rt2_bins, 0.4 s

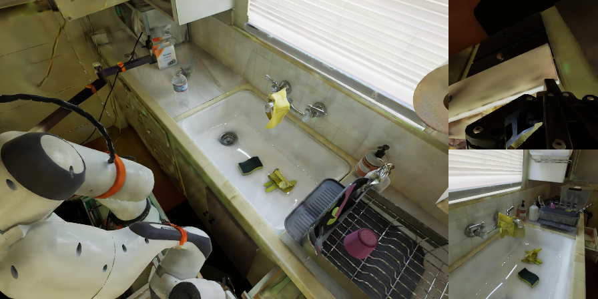R 130 -428 136, 31 -14 -94, 44 90 1, 0. Camera 60 -463 1006, 36 50 -79, 81 -59 0

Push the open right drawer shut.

0 122 108 90 131 118 123 255
